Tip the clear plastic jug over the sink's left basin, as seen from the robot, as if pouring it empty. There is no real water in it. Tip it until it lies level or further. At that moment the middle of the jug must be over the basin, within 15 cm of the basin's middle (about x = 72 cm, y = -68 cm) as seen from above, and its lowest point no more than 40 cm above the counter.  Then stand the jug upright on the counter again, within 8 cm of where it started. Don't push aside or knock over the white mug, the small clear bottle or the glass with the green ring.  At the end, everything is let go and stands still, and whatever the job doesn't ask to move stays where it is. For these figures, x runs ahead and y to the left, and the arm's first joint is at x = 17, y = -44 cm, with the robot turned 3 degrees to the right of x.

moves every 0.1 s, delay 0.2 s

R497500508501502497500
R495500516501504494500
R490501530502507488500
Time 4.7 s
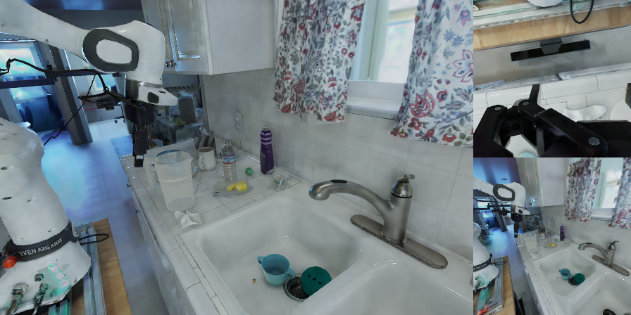C523 R423569407474596488461501592088e342470356

R485501540503509483500
R486500532502508485500
R484500532503509484500
R485500534504511482500
R488501528504509485500
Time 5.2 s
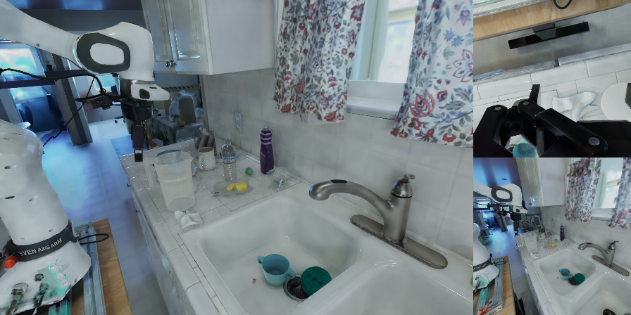C523 R420569419486599490468505595088e337472354

R486501531504509484500
R486501534504510482500
R488501529504509485500
R487502531503510484500
R487502534504511483500
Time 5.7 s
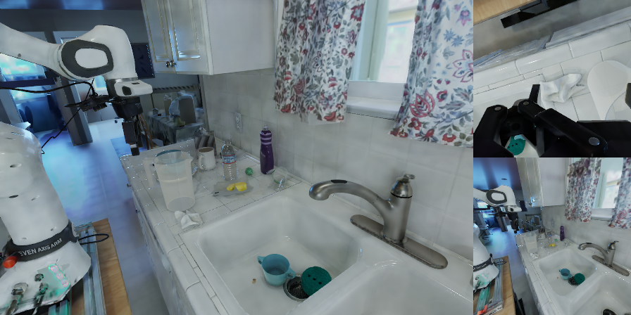C523 R416569431503600494478506597088e331476351

R489502528504509486500
R488502532504509485500
R488501535504510483500
R490501529504509486500
R488500532503509486500
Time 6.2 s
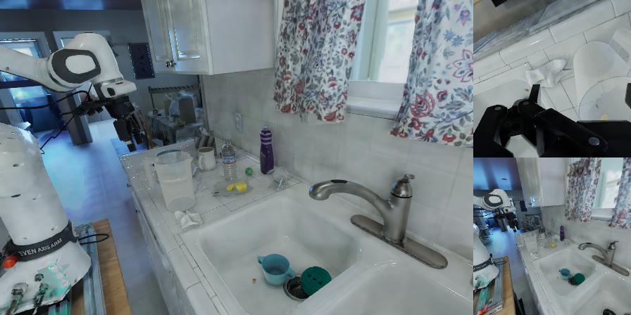C523 R411570444523597496492506599088e326479352

R490498532503509487500
R492497533503509487500
R496497525502507491500e485506521
R498498523502506492500e487505521
R499499521502505494500
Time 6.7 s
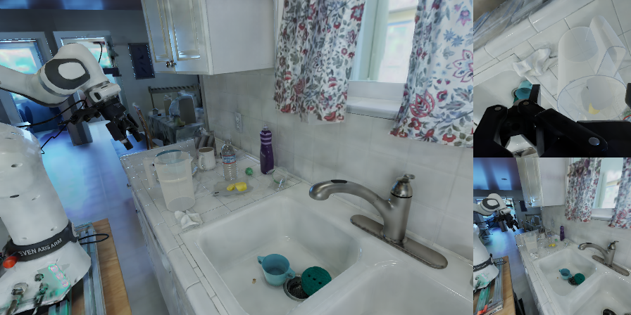C523 R407571453538593496501504600088e322482355

R498499520502505494500
R497499519502504495500
R497499518501504495500
R497499516501504496500
R498499516501503496500
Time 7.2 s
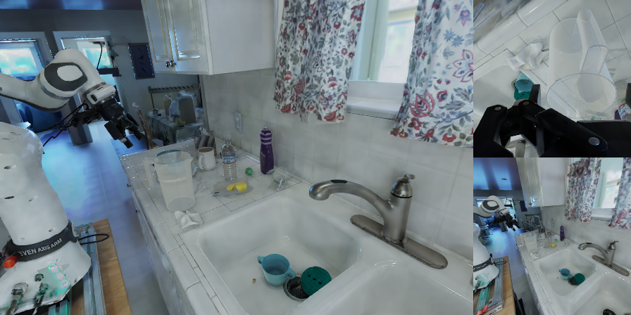C523 R405571459545589496506502600088e319483360

R499499515501503496500
R499499514501503496500
R500499511501502497500
R501498509
R502498507
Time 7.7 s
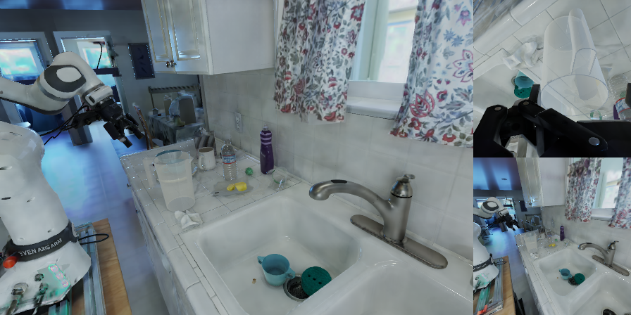C523 R404572463549587495510500600088e317484362

R503498506
R503498506
R502498506
R502498505
R501499503
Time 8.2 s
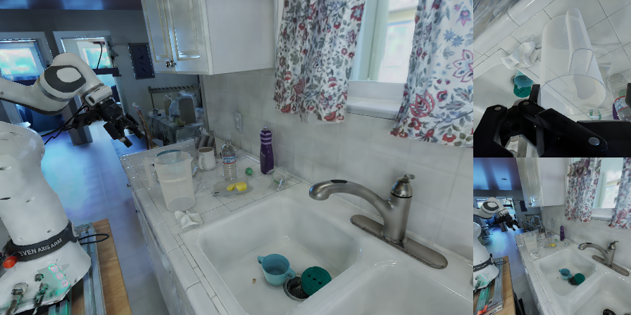C523 R404571463550587495510500599088e316485363

hold
hold
hold
hold
hold
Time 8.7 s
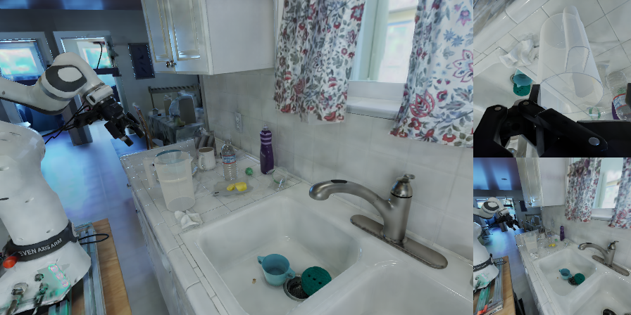C523 R404571464550586495511500599088e316484365

hold
R500507501
R500513503
R501527504500501500491
R502538504500502501491
R505547502500503501484
R507551500500503501492
R505539499500502502493
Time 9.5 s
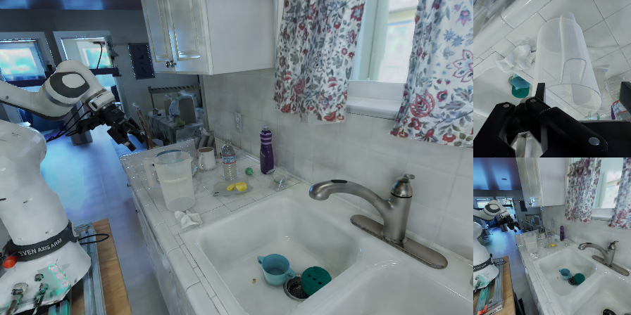C523 R404578466551586495511500599078e317483369

R506537498500502502493
R507537498501501502493
R507534497501501501491
R507530495
R505520495500501501487
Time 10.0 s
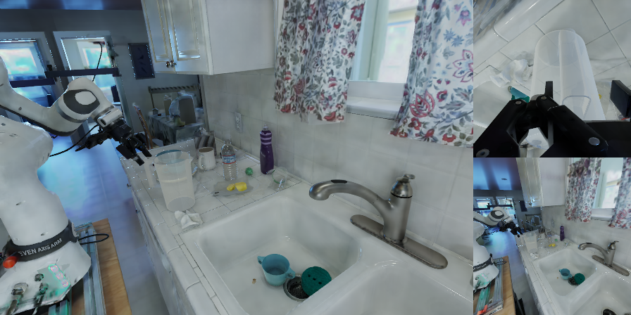C523 R406592467550586493512500599063e320481380

R503512495501501501489
R502506496501501501460
R501504496501501500460
R501503496501501500460
R502503495500501500461
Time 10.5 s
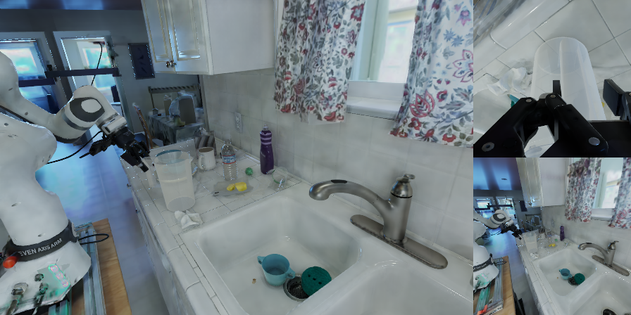C523 R407598467549587493513500599039e322480385

R502502496500500500470
R502501496500500500470
R502496496500500500470
R502490496
R502480496
R501471496
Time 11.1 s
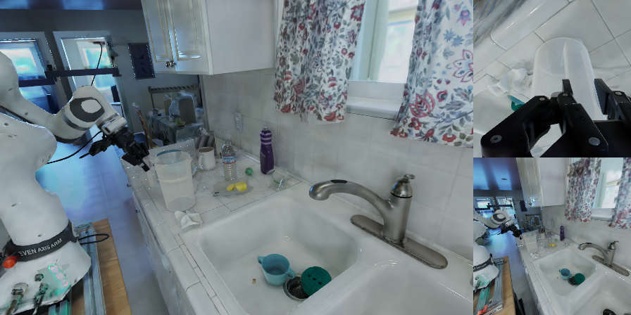C523 R407598467549587493513500599029e322480384

R500467496
R499467495
R499474495498499498490e484511480
R499480496498499497490e484512486
R500484496497499497490
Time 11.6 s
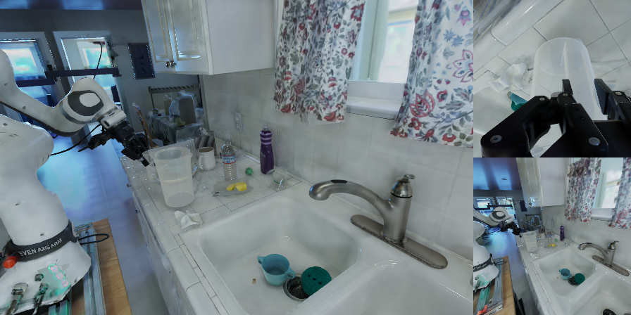C523 R408592467548588495514498599029e323479380

R500487496497499498490
R499488496497499498490
R499489496
R499489497
R499492499
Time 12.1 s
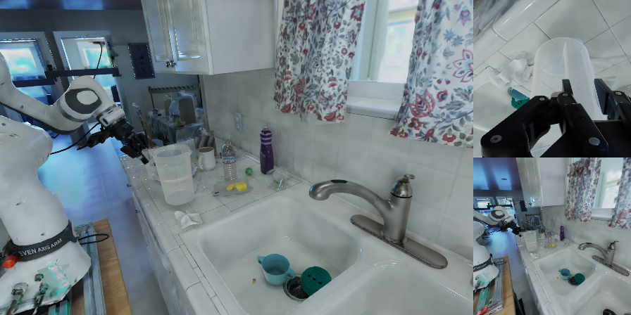C523 R408590467549587494513499599029e321480379

R500495500
hold
hold
hold
R500502500
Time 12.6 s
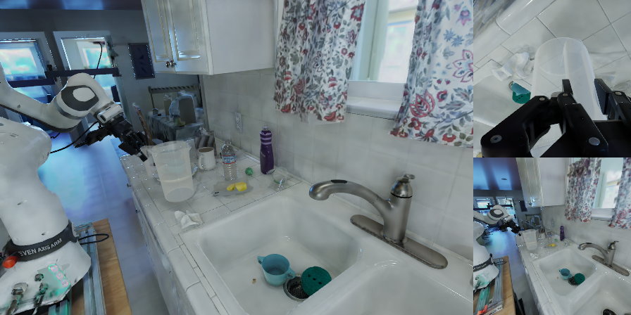C523 R408587466551586494513500599029e318482377

R500502500
R500502500
R500502500
R500502500
R500502500
R500502500
R501490501500502501490
R502477502500504501490
R520466496501510503490
R536458490501515504490
R546463485502516505490
R550471482501515505490
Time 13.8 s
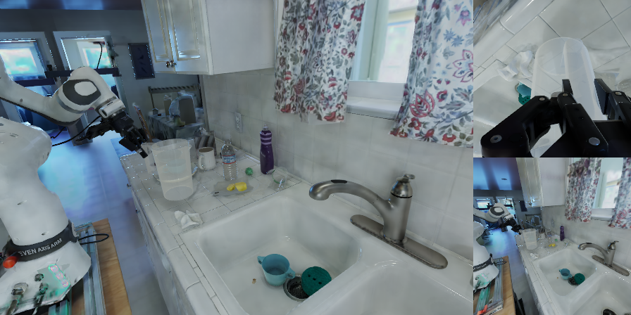C523 R410582465547588491519500598029e320481377

R549479481501513506490
R534488487500509504490
R532491488501508505490
R532492487501508505490
R538490484501509506490
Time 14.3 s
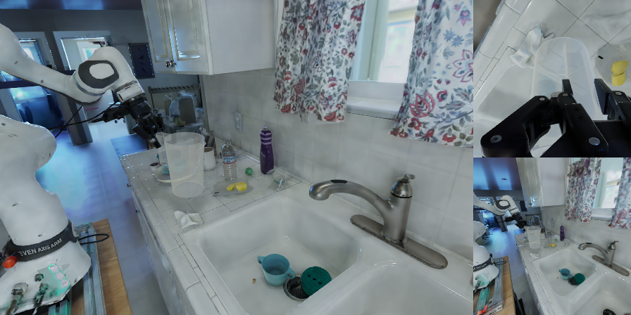C523 R428573458536592486538499593029e325478383

R531492487501507505490
R533492487501508506490
R535492486502508507490
R539491483502509507490
R532493487501507506490
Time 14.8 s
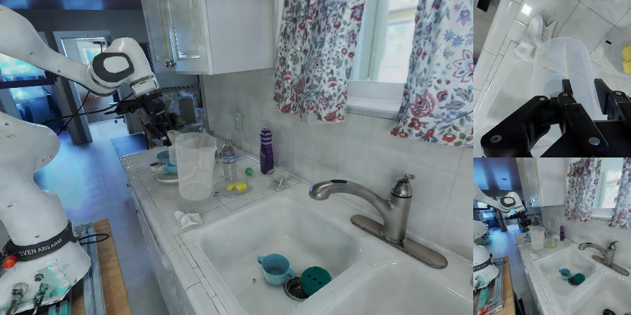C523 R440570452528595486548499588029e332474387

R533494486502507506490
R534494486502508506490
R539493483503509507490
R531494486502507506490
R533494485503507507490
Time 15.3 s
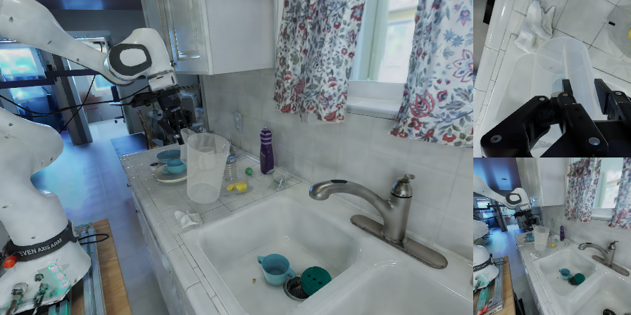C523 R452568446520597488556499583029e341470390

R534495484503508507490
R539494482504509508490
R531495486503507506490
R533496485504507507490
R534496484505507507490
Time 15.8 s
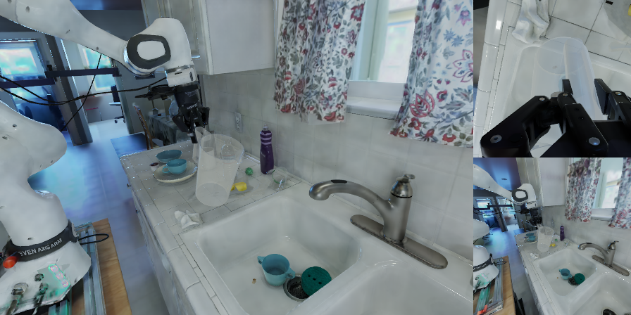C523 R464565439511599493565499576029e353466391

R538495481505509508490
R531496485504507507490
R532497484505507508490
R533497483506507508490
R537496480508509509490
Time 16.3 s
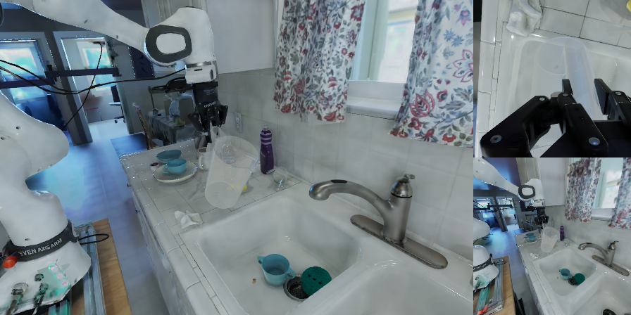C523 R477563431502600500573498568029e367464389

R530497485506507507490
R531499484508507508490
R531500484510508509490
R531499483511509510490
R534499480515510512490
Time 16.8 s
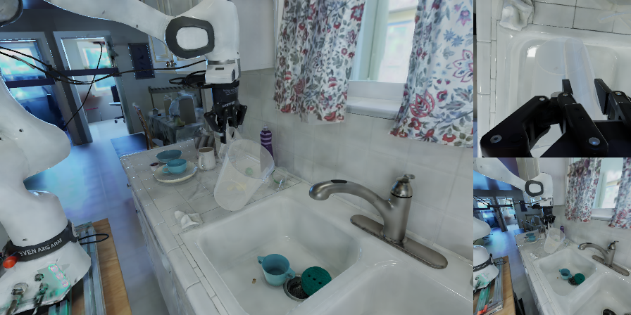C523 R489562422494599510580499560029e381464383

R535500478518511513490
R527502486514508510490
R523504488516507511490
R518505491518507512490
R514505490522507513490
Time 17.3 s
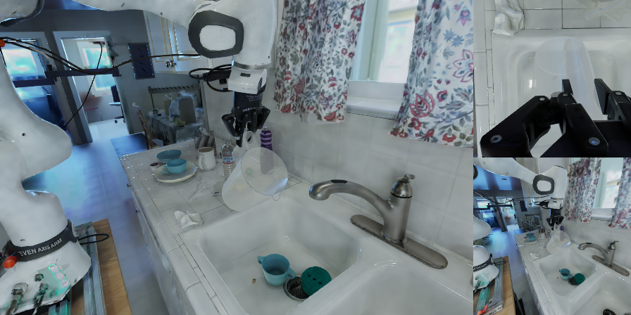C523 R500561412486595527586499550029e394465376

R514506485524507514490
R514509483525505514490
R514512483525503514490
R515514485526501514490
R515515487526500514490
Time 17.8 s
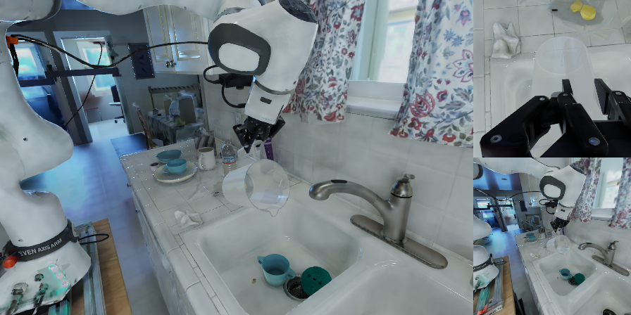C523 R504563403475580555590499543029e407471365

R515517488526500514490
R514517489525500514490e549546465
R512513494519500511490e539539474
R511512497516499510490
R509510500513499509490
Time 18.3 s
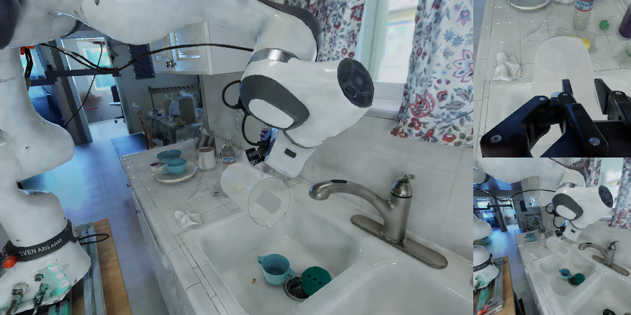C523 R508568395466555577591498542029e421482353

R507508502512499509490
R506507500511499509490
R504507500509500508490
R504507500509500507490
R503507500509500507490
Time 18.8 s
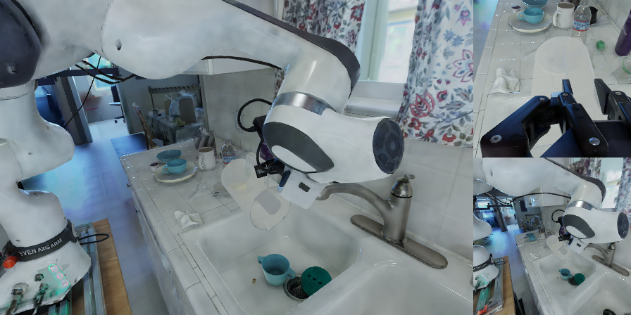C523 R510571393462542583591498542029e428491346

R503508500509500508490
R502507502507500507490
R502506503504499506490
R501504505502499505490
R500502506501499505490
